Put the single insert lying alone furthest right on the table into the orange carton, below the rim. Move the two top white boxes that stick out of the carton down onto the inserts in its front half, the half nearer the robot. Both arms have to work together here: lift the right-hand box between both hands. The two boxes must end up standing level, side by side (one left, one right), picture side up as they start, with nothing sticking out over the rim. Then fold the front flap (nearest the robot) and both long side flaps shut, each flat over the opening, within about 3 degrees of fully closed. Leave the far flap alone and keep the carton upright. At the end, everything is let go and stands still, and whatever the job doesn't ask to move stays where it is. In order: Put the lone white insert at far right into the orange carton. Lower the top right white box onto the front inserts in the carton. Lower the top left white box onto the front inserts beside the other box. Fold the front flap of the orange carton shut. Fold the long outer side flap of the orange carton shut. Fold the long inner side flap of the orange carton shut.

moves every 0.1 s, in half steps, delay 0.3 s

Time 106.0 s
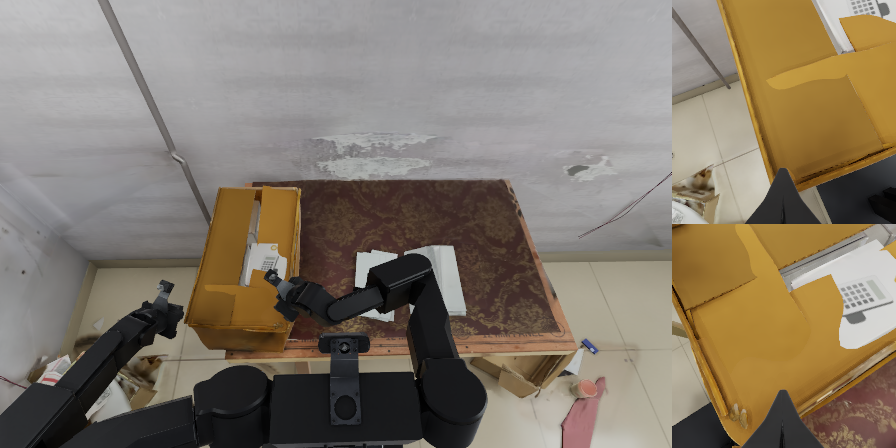C557 R463752356445577533551500586000e556727368 L399751347523576560593500464000e372672255

R501504499
R501504499
hold
R500504497
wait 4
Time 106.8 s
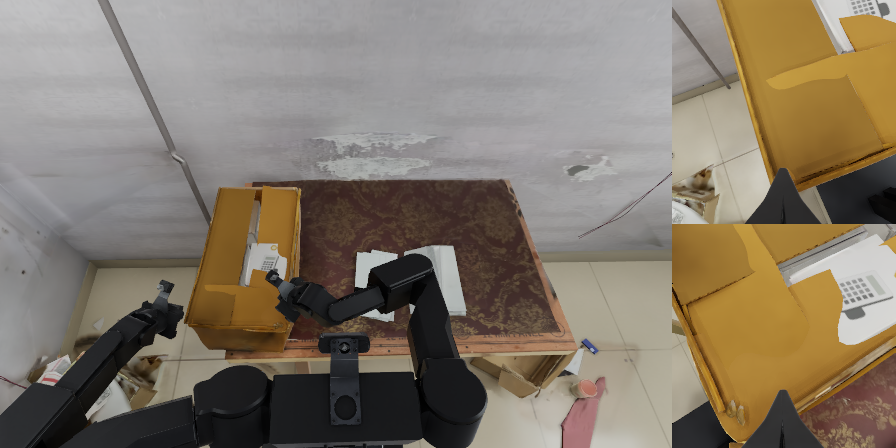C557 R463753356445577533551500586000e556727368 L399751347523576560593500464000e372672255

R500500500500500500540 L500500500500500500540
R500500500500500500540 L499500501500500500540
R500500500500500500540 L500500500500500500540
R500500500500500500540 L500500500500500500540
R500500500500500500540 L500500500500500500540
R500500500500500500540 L500500500500500500540
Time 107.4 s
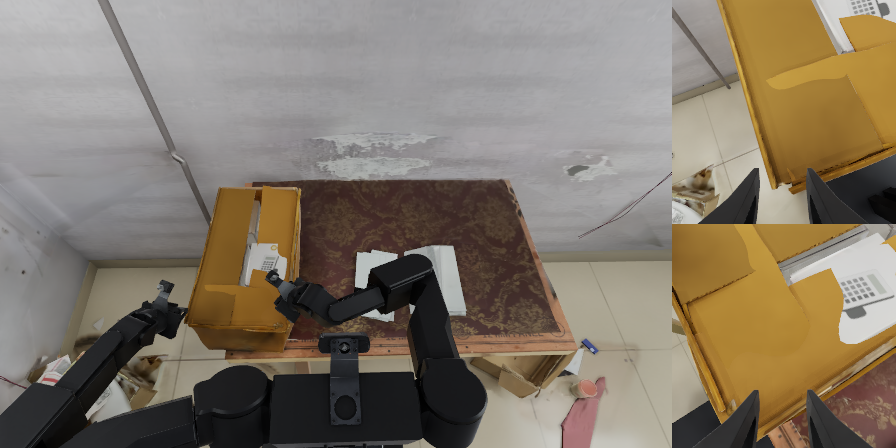C557 R463753356445577533551500586043e556727368 L399751347523576560593500464042e372672255

R500500500500500500526 L500500500500500500527
R500500500500500500512 L500500500500500500513
hold
hold
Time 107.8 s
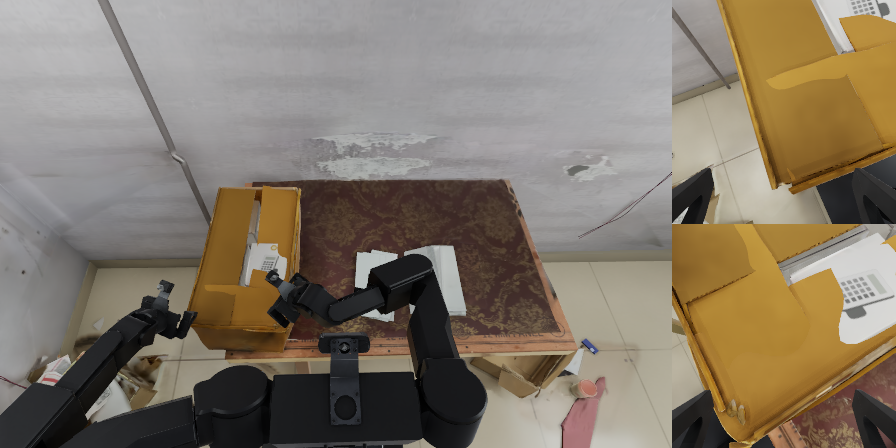C557 R463753356445577533551500586093e556727368 L399751347523576560593500464092e372672255

hold
hold
hold
hold
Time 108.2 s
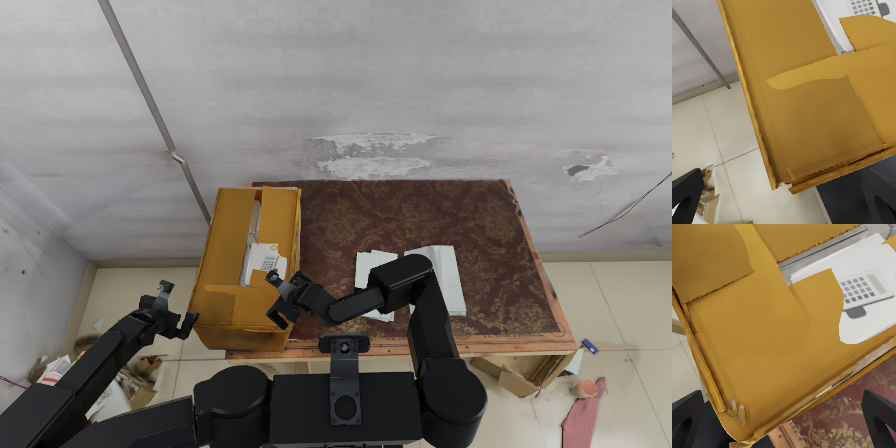C557 R463753356445577533551500586099e556727368 L399751347523576560593500464099e372672255

hold
hold
hold
hold
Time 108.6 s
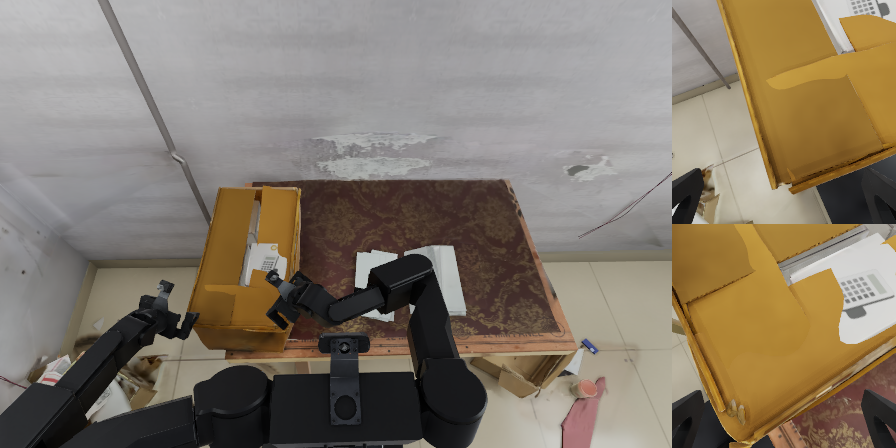C557 R463753356445577533551500586099e556727368 L399751347523576560593500464099e372672255

hold
hold
hold
hold
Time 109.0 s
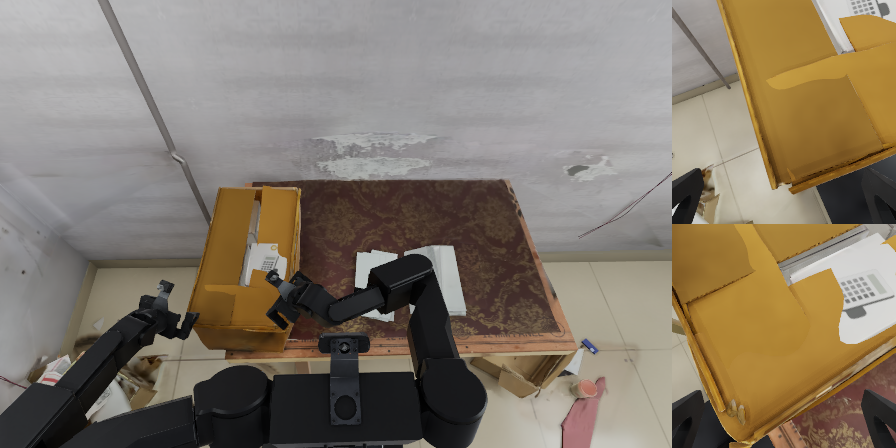C557 R463753356445577533551500586099e556727368 L399751347523576560593500464099e372672255

hold
hold
hold
hold
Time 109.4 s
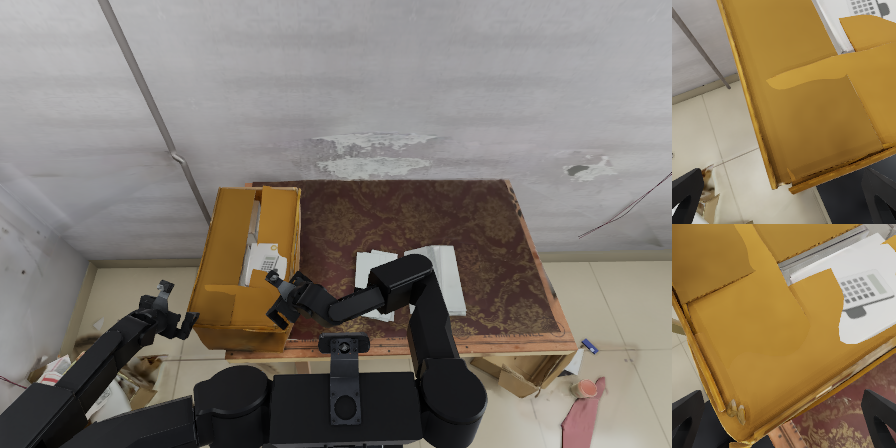C557 R463753356445577533551500586099e556727368 L399751347523576560593500464099e372672255

done
